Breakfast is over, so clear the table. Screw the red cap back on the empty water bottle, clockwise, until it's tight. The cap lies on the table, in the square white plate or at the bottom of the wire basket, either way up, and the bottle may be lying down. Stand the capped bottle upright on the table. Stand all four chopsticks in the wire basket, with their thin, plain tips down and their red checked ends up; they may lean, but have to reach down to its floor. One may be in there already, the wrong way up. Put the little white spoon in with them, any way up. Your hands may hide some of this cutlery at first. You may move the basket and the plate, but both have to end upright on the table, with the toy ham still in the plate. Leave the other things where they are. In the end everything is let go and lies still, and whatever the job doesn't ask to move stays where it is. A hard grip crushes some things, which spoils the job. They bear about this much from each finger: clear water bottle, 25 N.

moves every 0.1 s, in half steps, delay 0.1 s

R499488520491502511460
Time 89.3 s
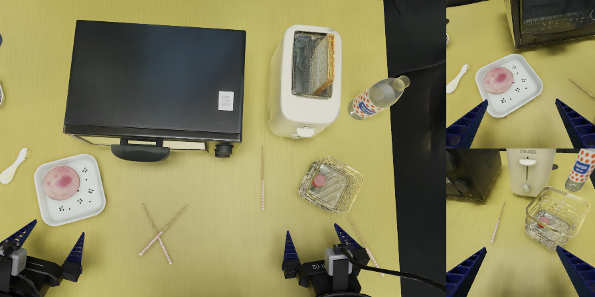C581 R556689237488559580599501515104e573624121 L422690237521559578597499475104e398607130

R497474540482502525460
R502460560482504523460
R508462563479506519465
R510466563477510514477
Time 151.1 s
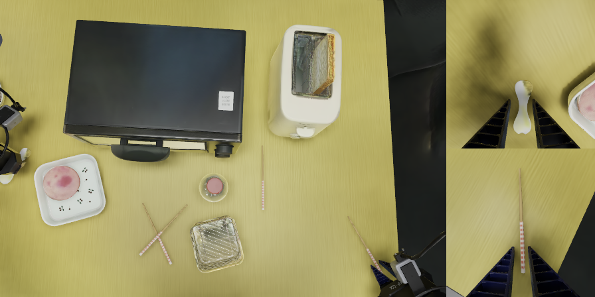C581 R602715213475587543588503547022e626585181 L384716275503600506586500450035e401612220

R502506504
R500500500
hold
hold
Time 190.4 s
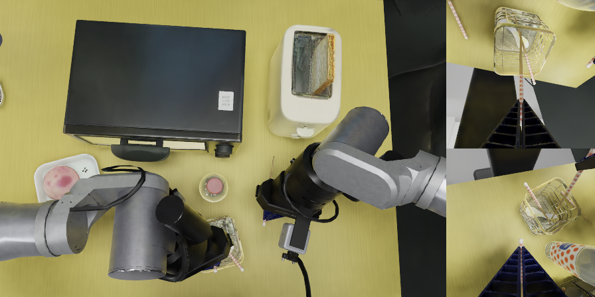C581 R529681241472585456405483527004e596590232 L504673220532590472587483547005e416610232

R492486495496504504496 L500518502
R494488496 L502518502
R494490496496502502496 L500516502
R492488495 L500514502
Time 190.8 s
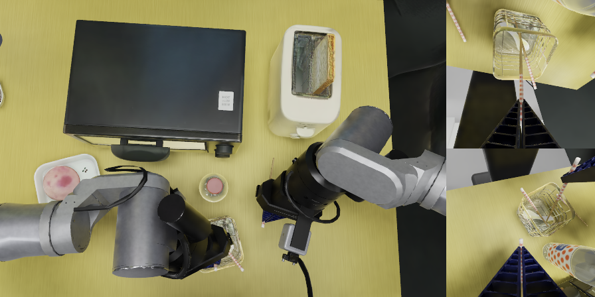C581 R528679240470583454406482530004e596589232 L505676220532590472587483547005e417612231

R492490499498502504496 L500514502
R492490497 L500512500
R496492498498502502496 L500512502
R494490498496502502496 L500512502
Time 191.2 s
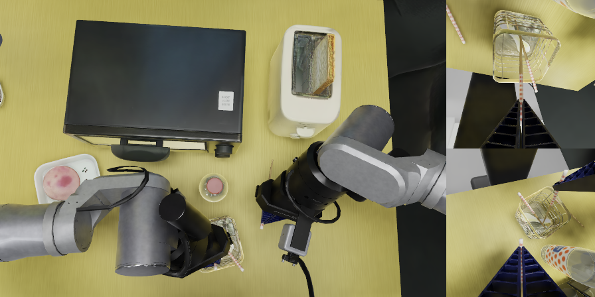C581 R527677239468582453407482531004e597589232 L505678220532590472587483547005e417613231

R494490498496502504496 L500512502
R494492500 L500512502
R494492498498504502496 L500512502
R494492498 L500514502
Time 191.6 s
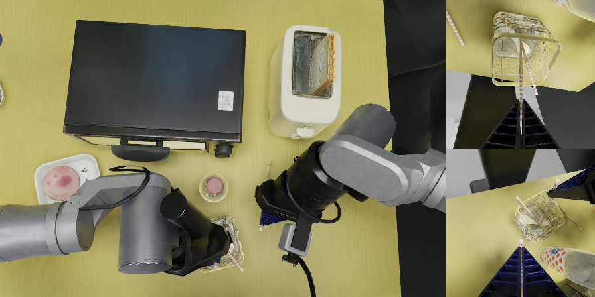C581 R527676239467581451407481533004e597589231 L505680220532590472587483547005e417614231

R494490498498502502496 L500514500
R494490498 L498512500
R496494500 L498508500
R496496500 L500506502
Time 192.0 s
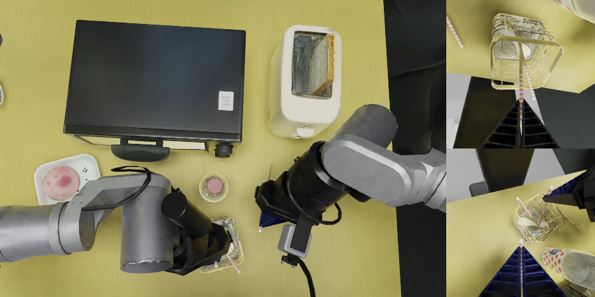C581 R526674238466580451408481534004e597589231 L505682220532590472587483547005e417614230

R496496502 L500504502
R496498502
hold
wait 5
R479480485487508509496 L494478504500498500518
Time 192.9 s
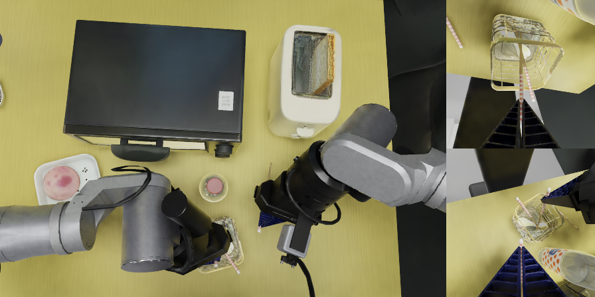C581 R526674238465580451408481534004e597589231 L505682221533590472587483547005e417614230

R458460469477516516496 L489456507500498500518
R466468476479514515496 L485470507502500500513
R479480485485510509496 L480496501
R483486487487508507496 L474508496502502500500
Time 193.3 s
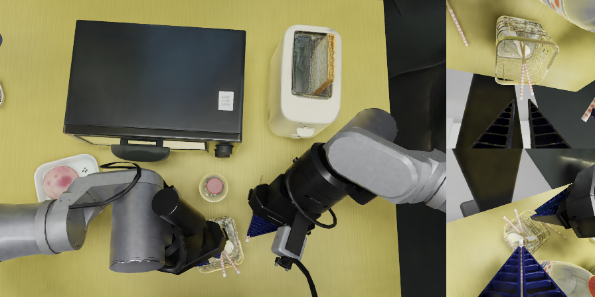C581 R519668234454569445413478545004e598591230 L502677222533590473586483548022e415612230

R481484487487508507496 L476508494504502500500
R487488489490506505496 L482506495
R487490491490506505496 L482508495502500502500
R485490489489506507496 L478512495504500502500
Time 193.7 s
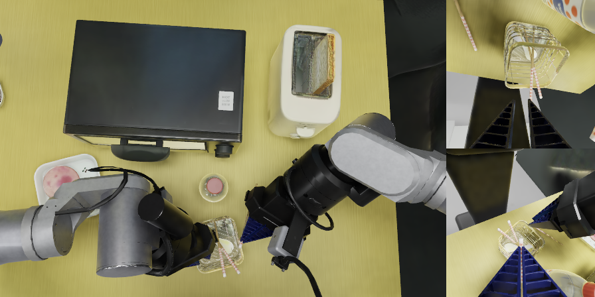C581 R515665231447562442417477551004e598592230 L498679221532591474587483547022e411611228

R483488489487506507496 L476516492
R483488489487508507496 L476516492504502502500
R487490491490506505496 L480512495
R489490491490506505496e500500500 L482512495502500502500
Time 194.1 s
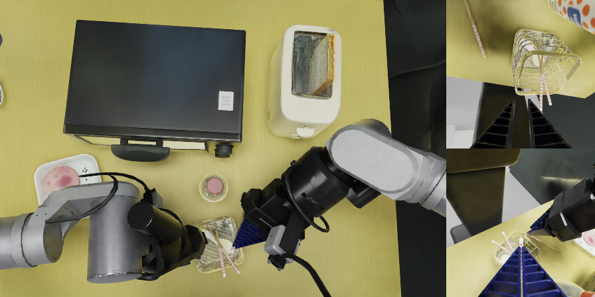C581 R512662229441554440421477557004e598595229 L493682221530592477587483546022e407611226

R485488489487506507496e500502500 L480516497504500504500
R487490489487506507496 L478518495506500504500
R487490489487508507496 L478518495504500504500
R489492491490506505496 L480514493502500504500
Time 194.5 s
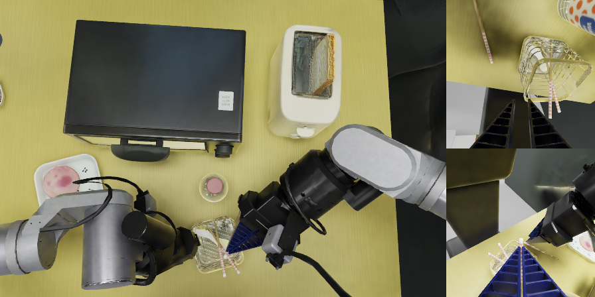C581 R508659227436545438425478562004e598596229 L489686221528594480587484546022e405611224

R487492489490506505496 L482516495504500504500
R485488489487506507496 L482518497506500504500
R485488487485506507496 L482520495506500506500
R485490487487506507496 L482520495506500506500e497514488
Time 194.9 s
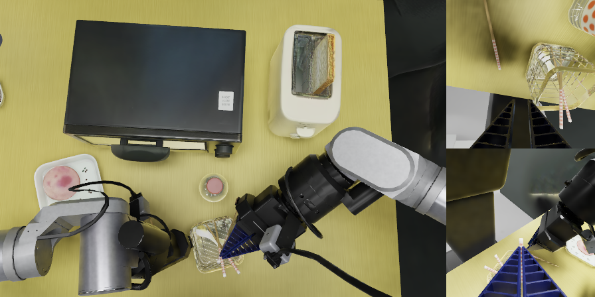C581 R505657225431537438429480568004e599598228 L485690220524596484588485545022e403612222

R489492489489506507496 L484518493504500504500e497514488
R489496489490504505496 L486518495502500504500
R489502489490504505496 L486522497504500506500
R489506489490504505496 L484524497505500508500
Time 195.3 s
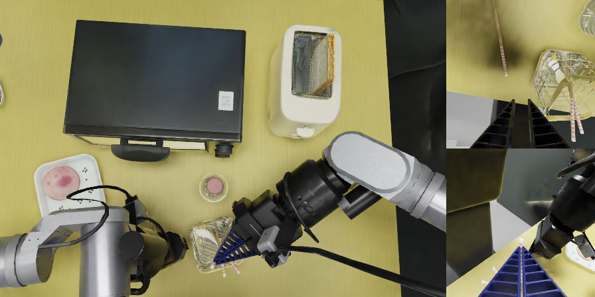C581 R502656223427529438433482572004e599602227 L481694220521597487588487545022e403614220

R489506489490506505496 L484524495505500508500
R489504491490504505496 L488520495504500506500
R494516494494502504496 L492516493502500504500
R500526496 L494516498502498504500
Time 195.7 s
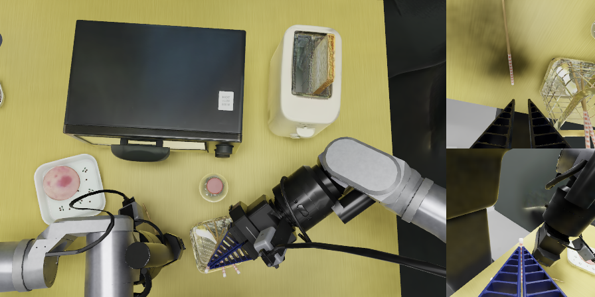C581 R500657222424522439436485575004e598606226 L478699220516598491589490544022e403616220

R502530496 L492518497502498506500
R502532496 L492518497502500506500
R502532496 L494518498504500504500
R502532496 L494518500504498504500
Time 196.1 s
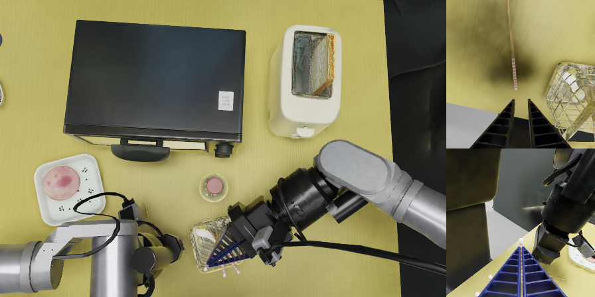C581 R500662222423521439436485575004e597609226 L477702220512599493589492545022e404617220

R502528496 L494516496
R502520496 L494510498500500504500
R502518496 L496510498
R502520494 L500512500502500502500
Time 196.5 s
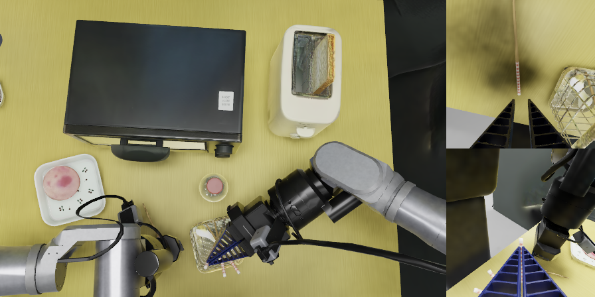C581 R500667221423521439436485575004e595612226 L476705219510599494589494545022e405619219

R502522494 L500512500
R502520496 L500510498
R502518496 L498510500502500502500
R502516496 L498508498
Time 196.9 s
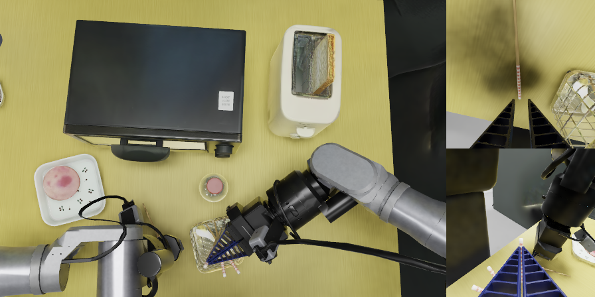C581 R500670221423521439436485575004e594614226 L475707220509599495589494545022e406620219

R502514494 L498508496
R502514496 L500506500
R502514496e496498506 L500506500500500502500
R504512496e496496506 L500506500e504512494
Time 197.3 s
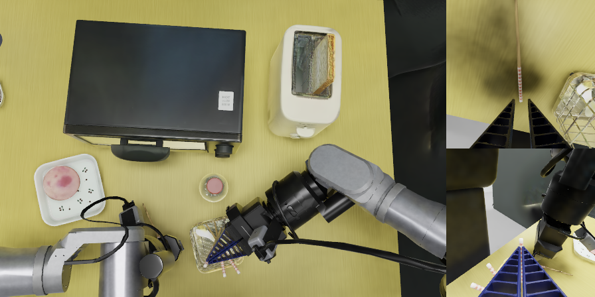C581 R500673221423521439436485575004e593615226 L475709219508600495589495545022e406621218

R502512498 L500506500e503512492
R500510498 L500506500
R502510496 L500506500502498502500
R502512496 L500504500
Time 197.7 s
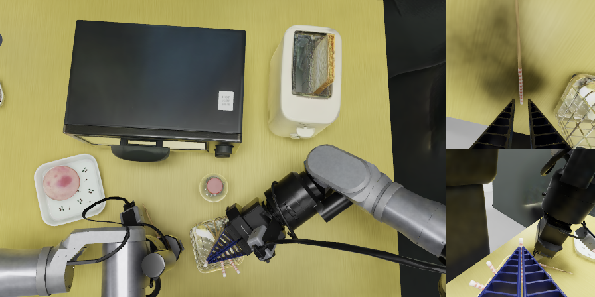C581 R499675221423521439436485575004e591615226 L475710219507600496589495545022e406623217

R502512496 L500504498
R502512496 L498506500
R504512494 L500506498
R502510494 L500506498
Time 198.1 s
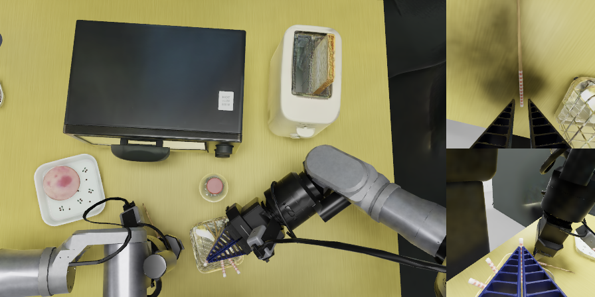C581 R499676221423521439436485575004e591617226 L475711219506600496589496545022e407623217

R502506496
R502504496
R502504496
R502502496
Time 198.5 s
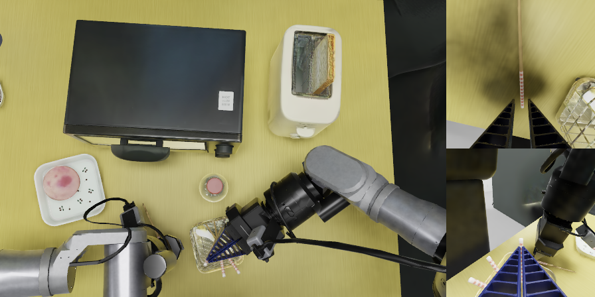C581 R499677221423521439436485575004e590617226 L475712219506600496589496545022e407623217

R502502496
R502502496
hold
hold
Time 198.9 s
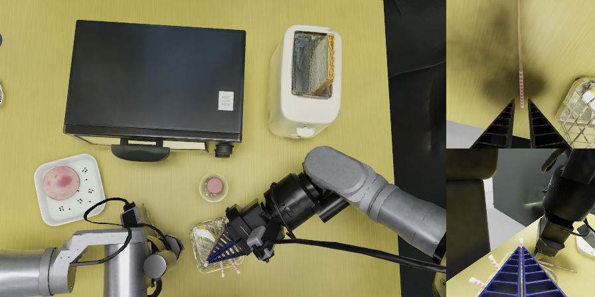C581 R500678220424521439436485575004e590617226 L475712219507600496589496545022e407623217

hold
hold
L502502498
L504506498
L502508496
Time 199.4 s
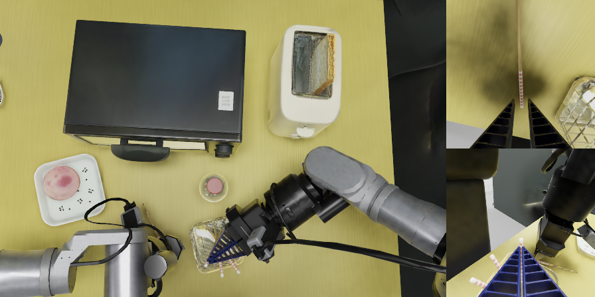C581 R500678220424521439436485575004e590617226 L475712219507600496589496545022e407624217

L502508496502498502500
L502506496
L500506496
L498508500
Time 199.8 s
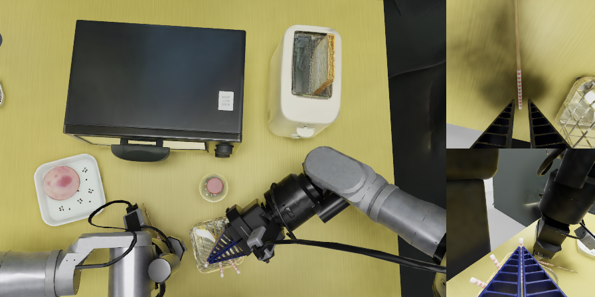C581 R500678220424521439436485575004e590617226 L476714218506600497589496546022e408625217

L500510498
L500508500
L500506500
L500506500
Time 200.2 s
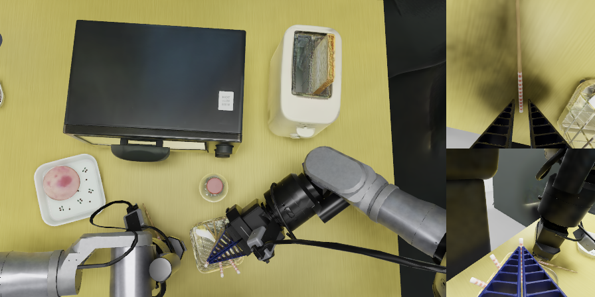C581 R500678220424521439436485575004e590617226 L476715218506600497589496546022e408626216

L500508498
L500500500
hold
L500498500
L498496500
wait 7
R500500500500500500526 L500500500500500500478
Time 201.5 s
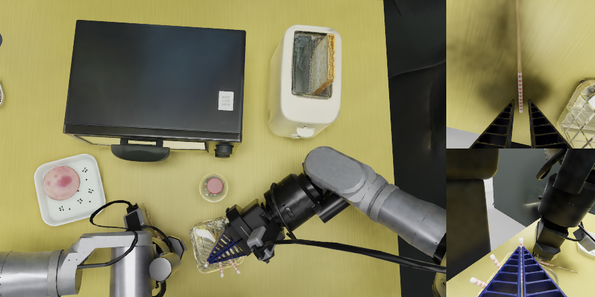C581 R500678220424521439436485575004e590617226 L476715218506600497589496546023e408626216

R500500500500500500526 L500500500500500500478
R500500500500500500518 L500500500500500500491
hold
hold
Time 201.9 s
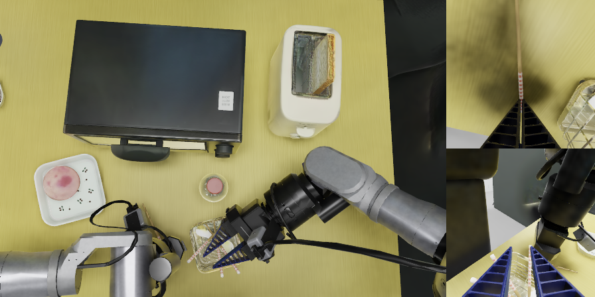C581 R500678220424521439436485575028e590617226 L476715218506600497589496546005e408626216

hold
hold
R504496504 L502488502498498498496
R506494506 L504478504496496494496
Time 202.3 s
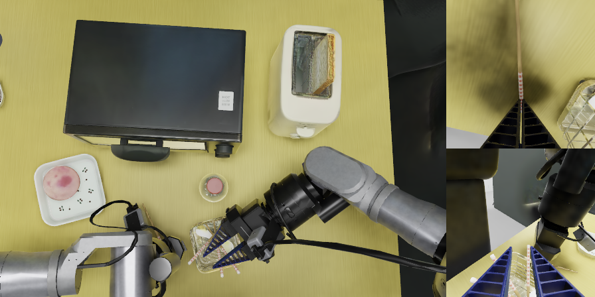C581 R500678220424521439436485575028e590617226 L476715218506600497589496546005e408625216

R507492509 L505472508498494494496
R505490510 L506472506498494494496
R505488510 L508472507496494494496
R503490508 L506476506496494494496
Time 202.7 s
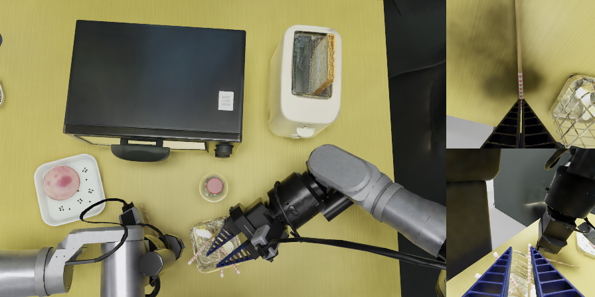C581 R502676221424521439436485575028e591616226 L476709219510599495586494550005e406623217

R505488508 L510476507497492492496
R507488511 L510476507495490490496
R509486513 L512474507495490490496
R509488513 L510474507495490490496
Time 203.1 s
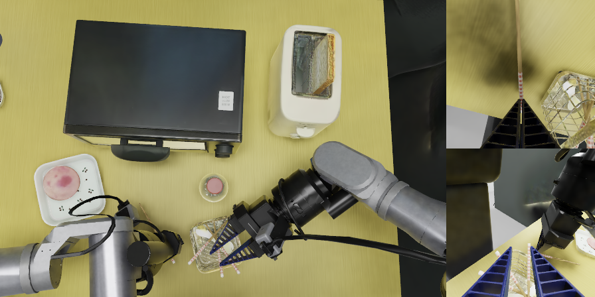C581 R503675222424521439435485575028e592615226 L478704221516598492582491556005e403620216

R507488513 L510476507495490490496
R511492511502504500500 L510478507495490490496
R515496509 L514476505495490490496
R516496507500504500500e510486501 L512476505495488490496
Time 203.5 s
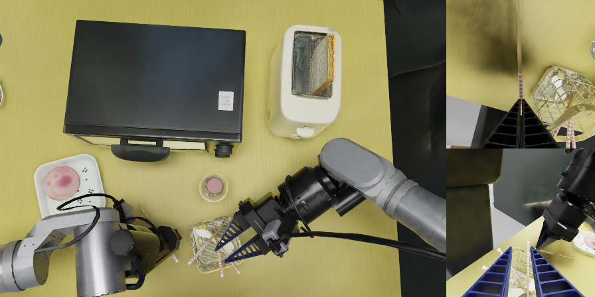C581 R506673224423522440436485576028e594613226 L480699222524596489577487562005e400617215

R516496507e508486501 L512474505495488488496e485498483
R516500505500504498500 L510480503495490492496e489502485
R514500505 L512482503495490492496
R516498505500504500500 L514478503495488490496
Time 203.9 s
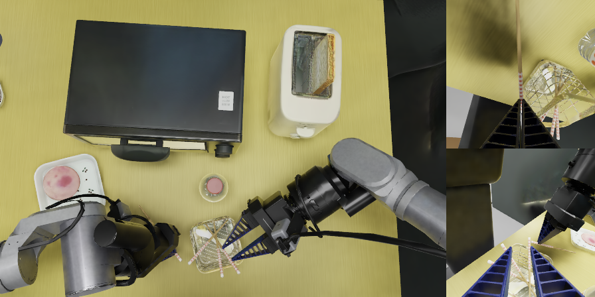C581 R509673225422522441438485577028e596611225 L482694223532594488571485569005e397616213

R518498505500506502500 L514476505495488488496
R518498505500506502500 L516476503495488488496
R512498503 L512482503497490492496
R512496505500504500500 L512482503497490492496
